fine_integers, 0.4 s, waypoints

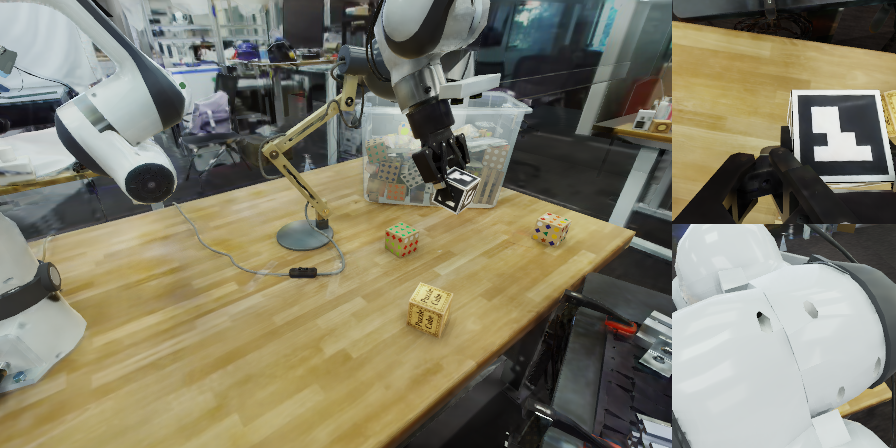R 424 -88 198, -49 4 -87, 12 99 -2, 56. Camera 241 478 452, 56 -66 -50, -77 -63 -2
42365,-8823,19850,-1610,-26282,-135,5650

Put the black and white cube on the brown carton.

39500,2662,12885,850,-24618,176,1661
